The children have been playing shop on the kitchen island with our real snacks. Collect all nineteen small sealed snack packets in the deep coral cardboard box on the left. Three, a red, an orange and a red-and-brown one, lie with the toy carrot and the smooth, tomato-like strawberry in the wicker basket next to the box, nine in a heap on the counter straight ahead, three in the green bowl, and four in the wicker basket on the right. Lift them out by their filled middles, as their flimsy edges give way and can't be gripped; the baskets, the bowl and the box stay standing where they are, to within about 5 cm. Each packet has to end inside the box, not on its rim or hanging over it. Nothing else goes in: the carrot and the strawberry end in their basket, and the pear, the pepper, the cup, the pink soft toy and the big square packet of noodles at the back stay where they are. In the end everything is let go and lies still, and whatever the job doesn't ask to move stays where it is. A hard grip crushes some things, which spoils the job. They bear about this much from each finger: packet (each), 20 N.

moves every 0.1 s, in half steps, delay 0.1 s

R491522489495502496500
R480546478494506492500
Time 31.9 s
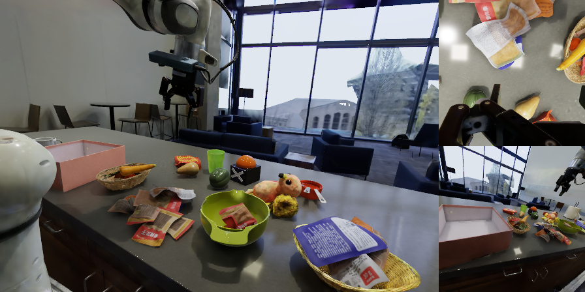C513 R463517426481597514410477537088e409444317

R470570467489508488500
R462582458487510484500
R460584451489510483500
R461582447490512481500
R463580445491512479500
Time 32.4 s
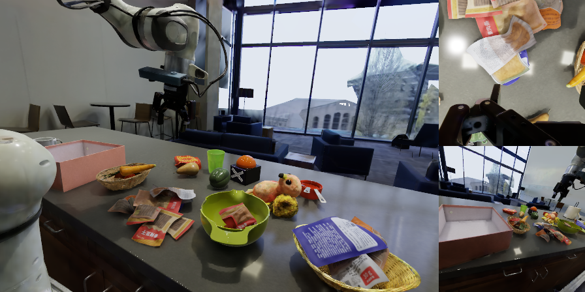C513 R457531422487599506411485542088e407444315

R465576445491512479500
R475560453494510482500
R481552458497508485500
R487542463497508487500
R490536465499506489500
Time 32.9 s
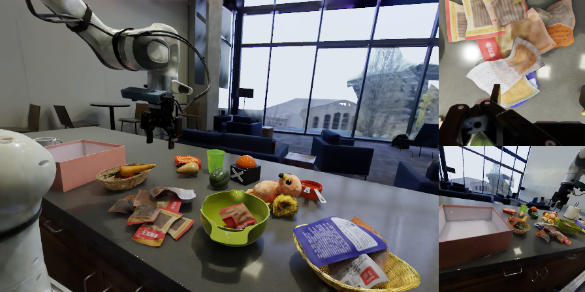C513 R450544416494600501412494547088e403445311

R492530470499506489500
R493524474501504490500
R496520476499504492500
R500516479499504492500
R500514482499504492500
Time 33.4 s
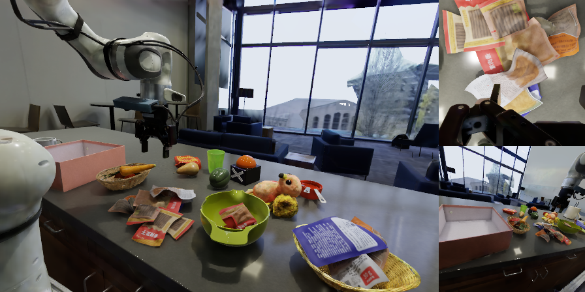C513 R448549413496600500412497548088e402445309

R501514483499504492500
R500514482501504493500
R503508484501502493500
R504504485501502493500
R506500490501502493500
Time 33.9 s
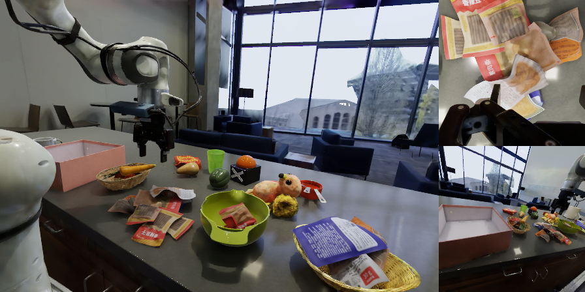C513 R447552411497600499413498549088e401446309

R508498491501502493500
R508496491501502493500
R508496491502502494500
R506498492502502494500
R504498493
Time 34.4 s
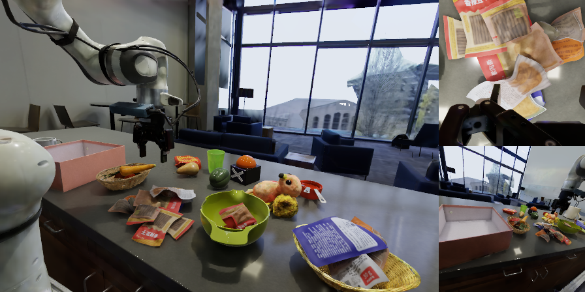C513 R447551411499600500413499549088e400446308

R501498496
hold
hold
hold
hold
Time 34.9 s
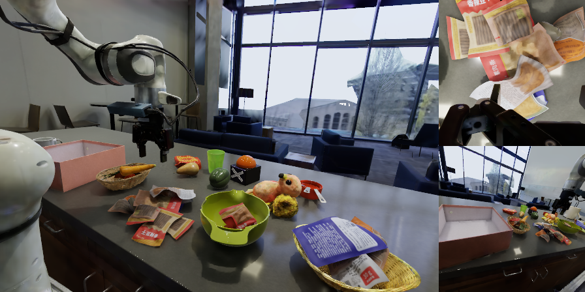C513 R447551410500600500413500550088e399446307

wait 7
R506506508497516500500
R511510515494530500500
R516514521492542501500
R518514528490548499500
R520514532488550498500
R520514532488552498500
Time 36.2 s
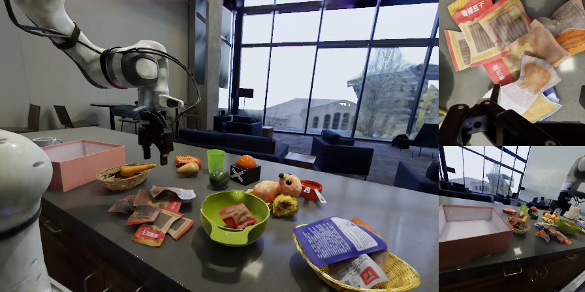C513 R449554412501600497428503569088e401445313

R520516532488552498500
R521516531488552498500
R520514530488552495500
R520514530488550495500
R518514528488550495500
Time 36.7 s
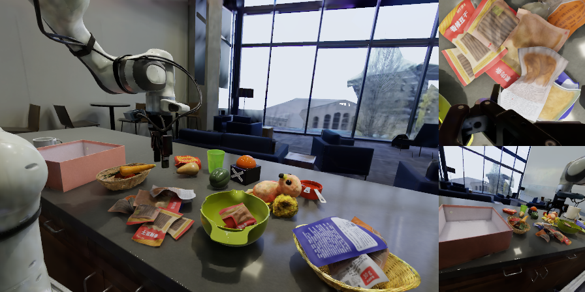C513 R453558416501600491454509589088e404444323

R518516525488552495500
R518516523487552494500
R516518521487552494500
R513520519487540497500
R510520513490528499500
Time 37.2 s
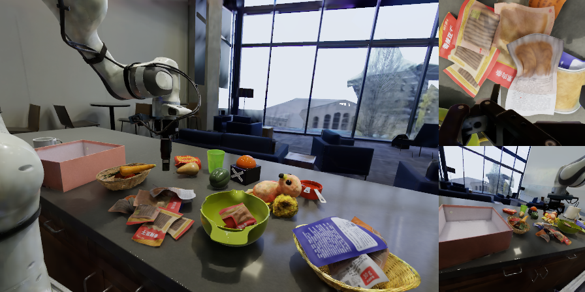C513 R456562420502599486485515598088e408444331

R508518509492516501500
R506514508494512500500
R505512507494508500500
R505512509496508499500
R505512509496508499500
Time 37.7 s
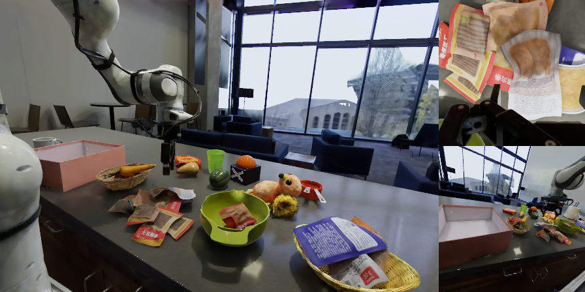C513 R457566420501598482493518598088e411444336

R505508509498506499500
R505504509
R504500508
R503496505
R503496505
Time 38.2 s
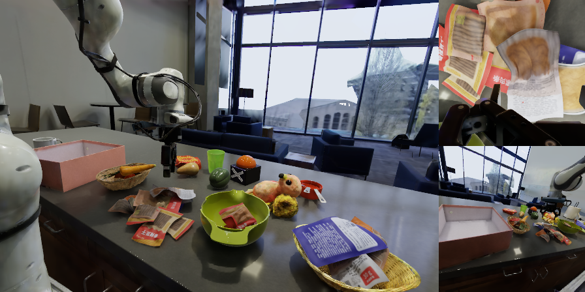C513 R457568421501598482495518598088e413444337

R502496504
R502496504
hold
hold
hold
hold
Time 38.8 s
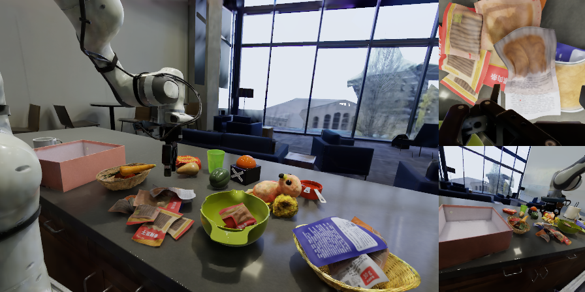C513 R458567422501598482495518598088e413444338

R498498496
R498498496
hold
hold
hold
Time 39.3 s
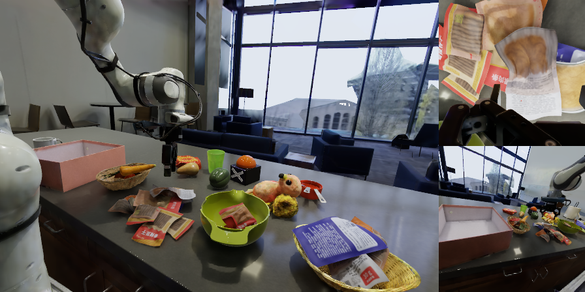C513 R458567421501598482495518598088e413445338

hold
R498504499
R500510497502498501500
R500516494503498500500
R500522494504496501500
R501526493507496501500
R501528493507496501500
R501530493508494499500
R501530493508494499500
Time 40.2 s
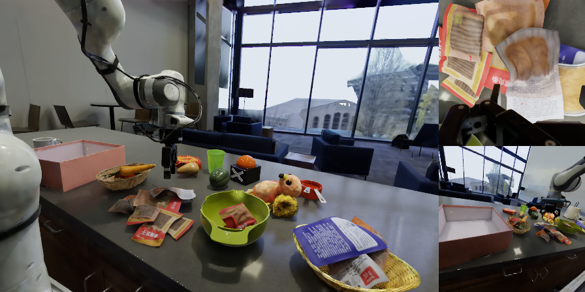C513 R457570421500598482496518598088e413445339

R501530493508494499500
R501528493507494501500
R502528494507494501500
R502530494509494502500
R504530495510492501500
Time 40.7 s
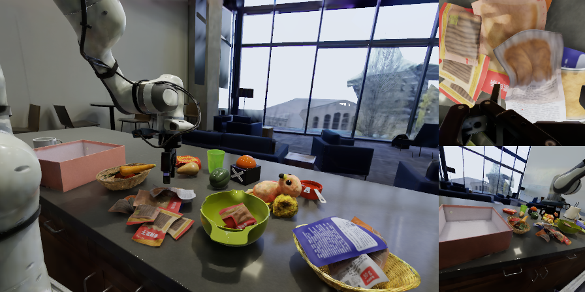C513 R457573420501599484495516599088e414445339

R502530494510494501500
R501530493509494502500
R501528493507494501500
R502522494507494501500
R502524494507494501500
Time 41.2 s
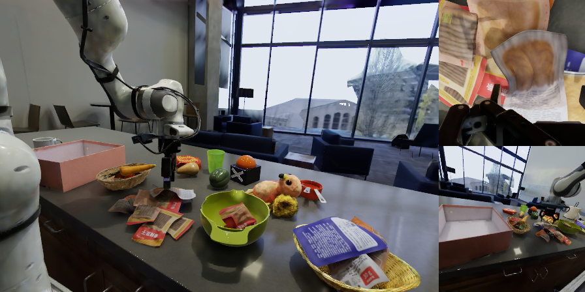C513 R457577420501599485494515599088e415445340

R502524494507496501500
R504526493507496501500
R504528493506496500500
R504526493504496501500
R505522494504496501500
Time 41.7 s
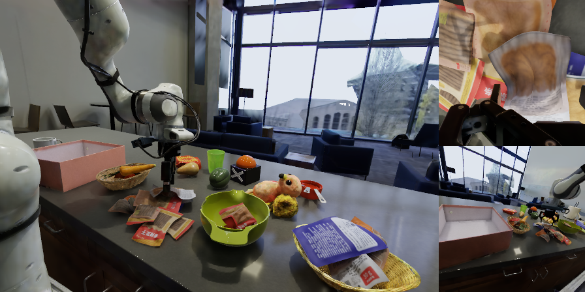C513 R457580420500599486493514599088e416445341

R505516494506496500500
R507512495506496500500
R505508497506496500500
R505508494506496500500
R505508494506496500500
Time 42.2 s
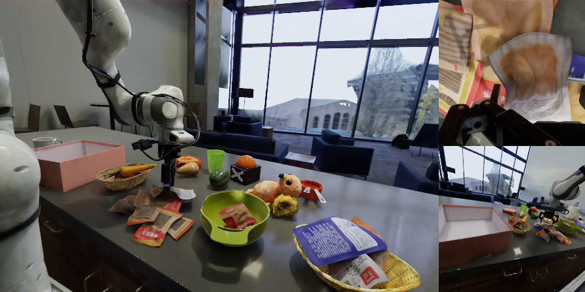C513 R457581420500599486493514599088e416445342

R502506494
R500504494
hold
R497496500
R496494502
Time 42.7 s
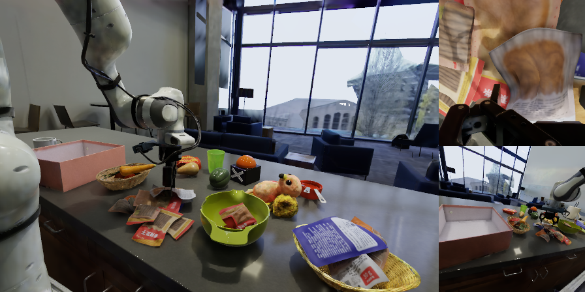C513 R458583419501599488491512599088e416445342

R496494502
R496494502
R496496499
R496498499
hold
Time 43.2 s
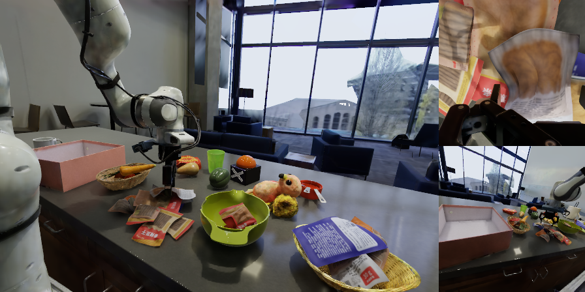C513 R458582419501599489491511599088e416445341

hold
R498500499499502502481
R498500499499502502481
R497500500499502502483
R497500500499500502493
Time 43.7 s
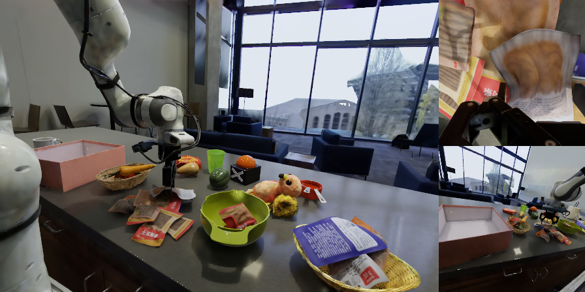C513 R458582419501599489491511599068e416445341

hold
hold
hold
hold
R500500503500500500506
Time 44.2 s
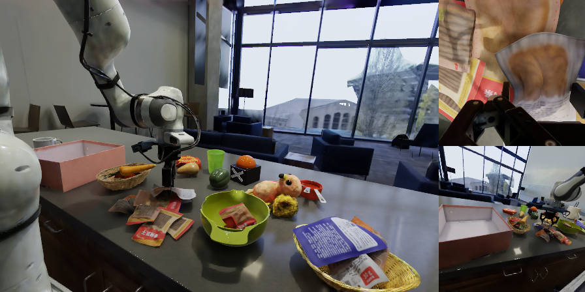C513 R457582419501599488491512599069e416445341

R500500503500500500506
R500500503500500500505
hold
R500500503500500500493
R500500503500500500493
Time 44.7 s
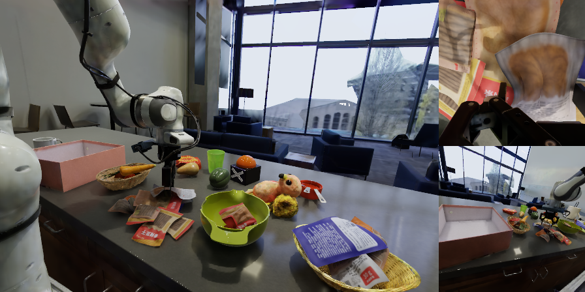C513 R457582419501599488491512599074e416445341

R502500501500500500495
hold
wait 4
R502500501500500500505
R502500501500500500505
hold
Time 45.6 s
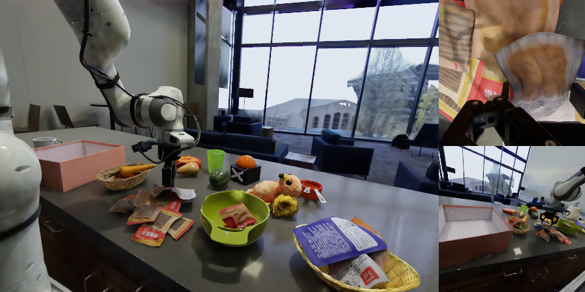C513 R458582419501599488491512599074e416445341

hold
R500502500500500500494
R500502500500500500494
R500502500500500500495
hold
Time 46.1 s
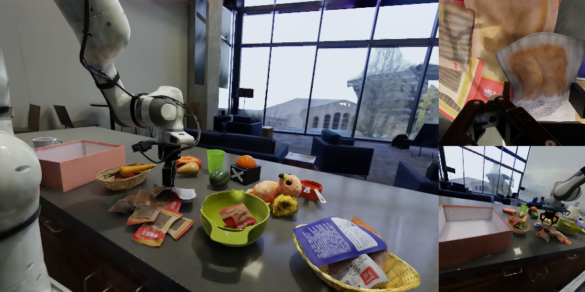C513 R458582419501599488491512599068e416445341

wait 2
R500502500500500500505
R500502500500500500505
R500502500500500500505
hold
R500500500500500500494
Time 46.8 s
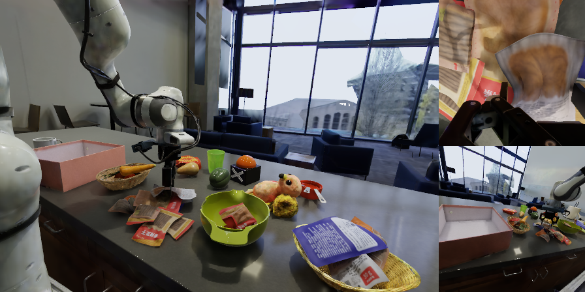C513 R457582419501599488491512599073e416445341

R502498501500500500494
R502498501500500500495
hold
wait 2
R500500500500500500506
R500500500500500500506
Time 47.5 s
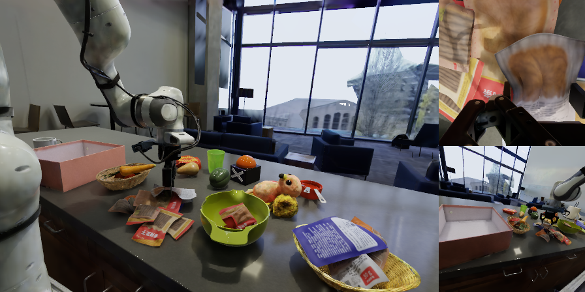C513 R458582419501599488491512599068e416445341

R500500500500500500505
hold
R500500500500500500493
R501500498500500500493
R500500497500500500495
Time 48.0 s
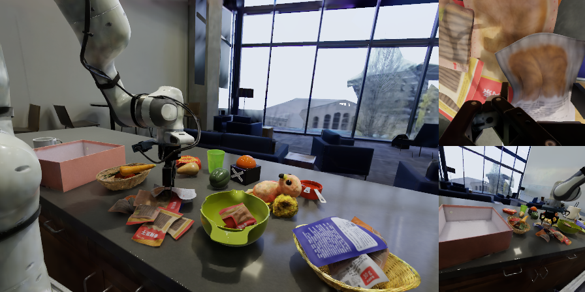C513 R458582419501599488491512599066e416445341

R500500497
R500500497
R500500497
R500500497500500500506
R498500499500500500506
R498500499500500500505
hold
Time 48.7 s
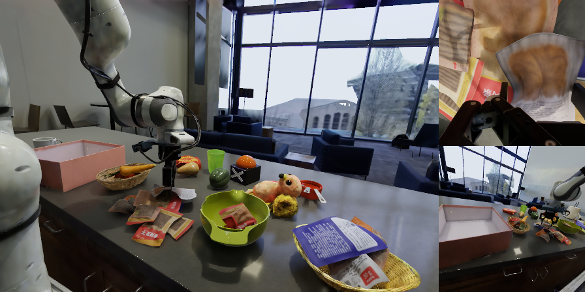C513 R458582419501599488491512599073e416445341

R498500499500500500493
R498500499500500500493
R498500499500500500494
hold
hold
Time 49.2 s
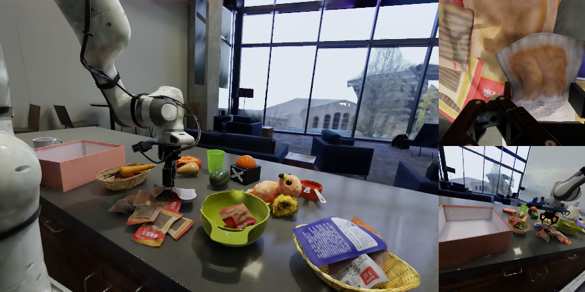C513 R458582419501599488491512599066e415445340

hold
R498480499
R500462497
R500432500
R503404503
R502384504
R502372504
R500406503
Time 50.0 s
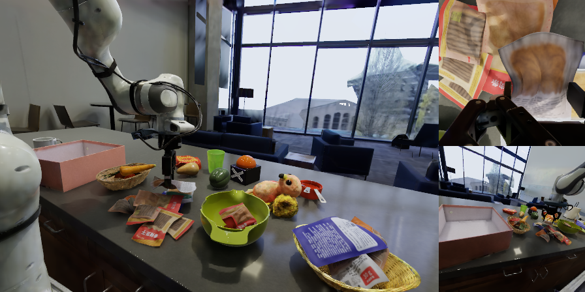C513 R458568419500599487492513599066e411444335

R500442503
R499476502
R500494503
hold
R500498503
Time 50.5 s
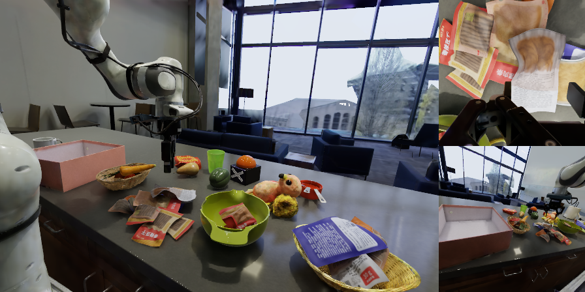C513 R458561419501599488492512599066e408444330

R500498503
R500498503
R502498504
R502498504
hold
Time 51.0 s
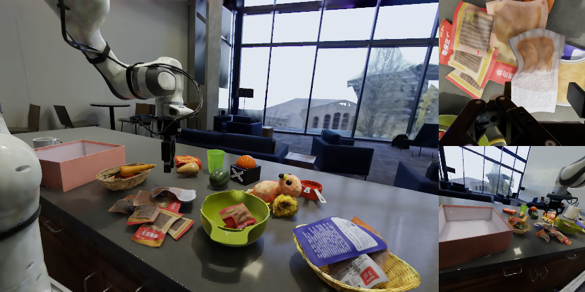C513 R458561419501599488491512599066e408444330

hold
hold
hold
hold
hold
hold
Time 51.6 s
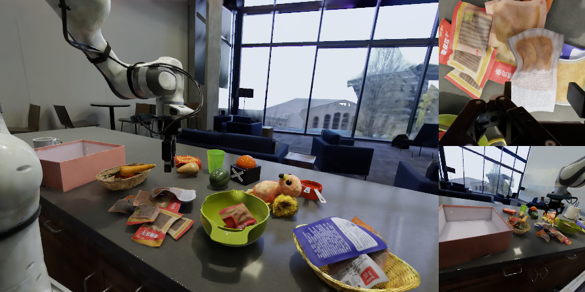C513 R458561419500599488491512599066e408444330

hold
hold
R500506500501502498519
R500512500503504500519
R503518500504504498517
R503522500506506500508
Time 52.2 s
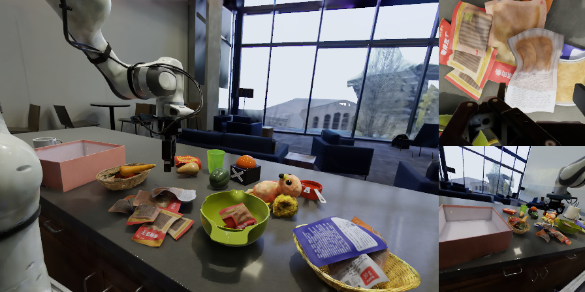C513 R458561419500599488492512599085e408444331

R503526503507508498500
R502524501507506498500
R502526501508508496500
R500526500508508496500
R501528498510510498500
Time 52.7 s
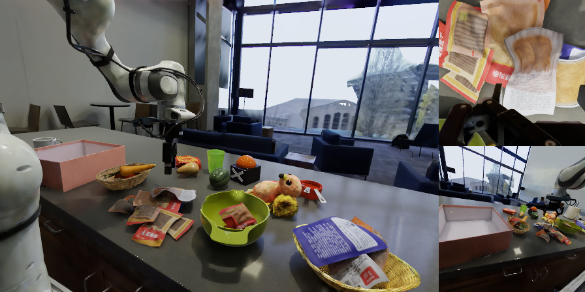C513 R458564420499599490493510599085e410444332

R500530497510510498500
R500530497510510498500
R501530496509510495500
R500528497509510495500
R500528497508512496500
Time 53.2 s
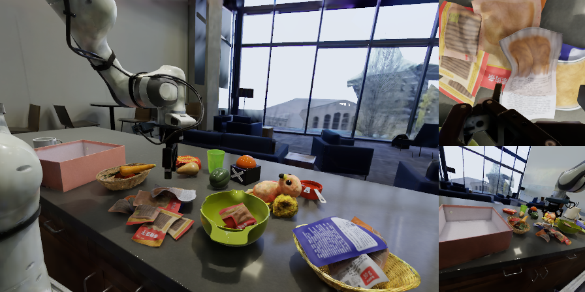C513 R458568420499600493496507600085e410444333

R500528497508512496500
R501528496510512498500
R501528496510512498500
R501522496508510496500
R501522496507508495500
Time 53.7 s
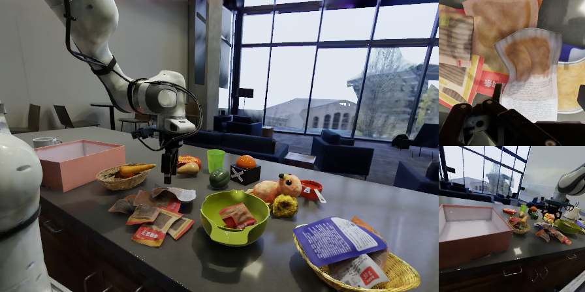C513 R458572420498600496500504600085e411444333

R501522496505506497500
R500526494505506497500
R500528494505506497500
R501528496505506497500
R501528496505506497500
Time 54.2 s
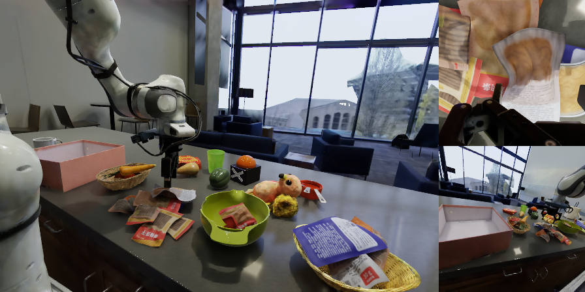C513 R458575420498600497500503600085e412444335

R500528497505508497500
R500528497505508497500
R500526494505508497500
R500526494505506497500
R500526494505506497500
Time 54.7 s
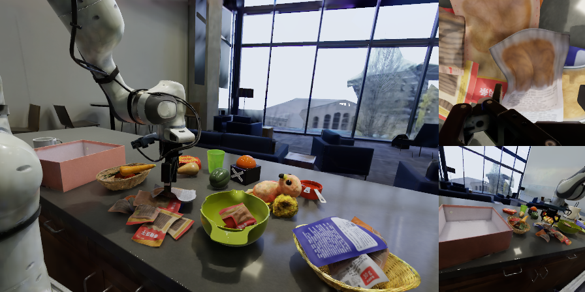C513 R458579420498600498501502600085e414444337

R500526494504506495500
R501526496504506495500
R501526496504506495500
R501522496504504495500
R501516496504504495500
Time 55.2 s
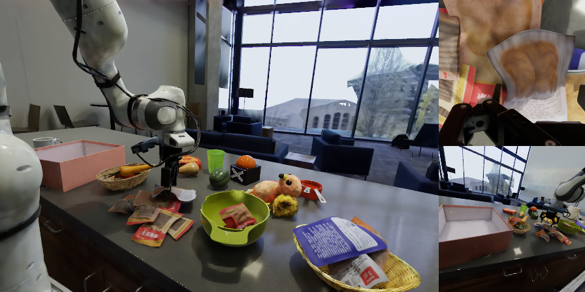C513 R458582420498600498502502600085e415445339

R501510496504504495500
R501506493504504495500
R501504493504504495500
R501504493504504495500
R501502493
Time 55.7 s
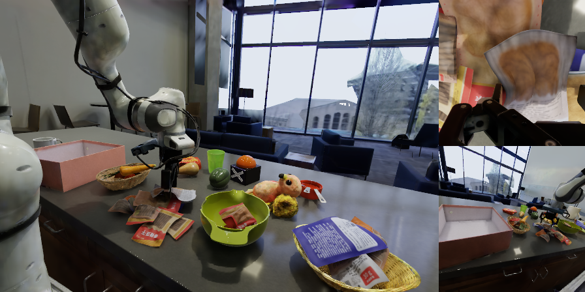C513 R458584420499600499502501600085e416445340

R501500493
R501496496
R501494496
R501494498
R501496498
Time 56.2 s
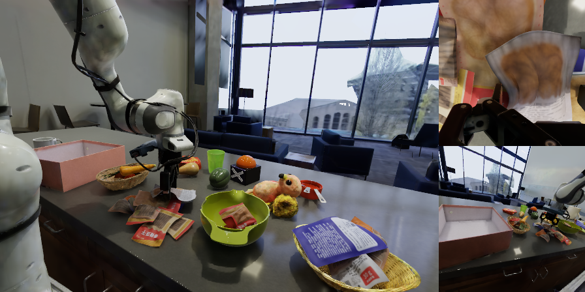C513 R458584420499600500504500600085e415445339

hold
hold
hold
R500502500499500502483
R500502500499500502483
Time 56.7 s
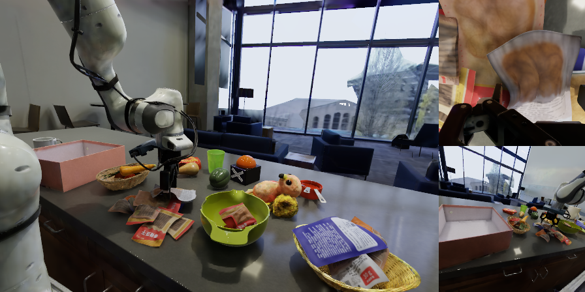C513 R458584420500600500504500600083e415445339

R500502500499500502485
R500502500499500502495
hold
hold
R500502500499500502506
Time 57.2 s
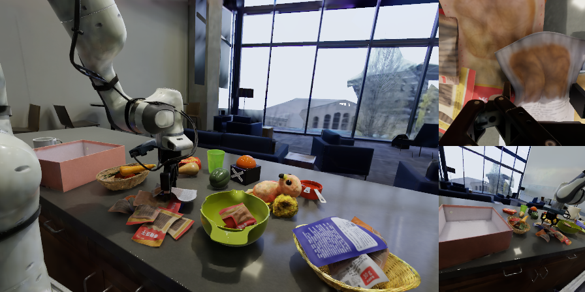C513 R458584420500600500504500600068e415445339

R500500500499500502506
R500500500499500502505
R499500502
R500500503500500500493
R500500503500500500493
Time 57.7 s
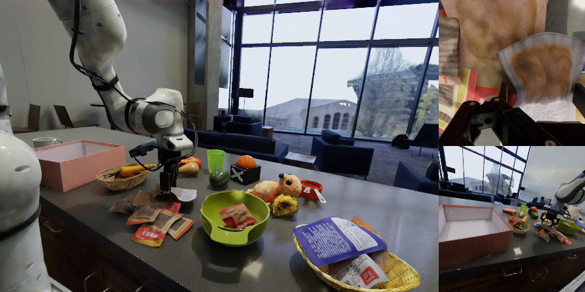C513 R458584419500600500504500600073e415445339

R500500503500500500494
hold
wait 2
R500500503500500500505
R500502503500500500505
R500500503
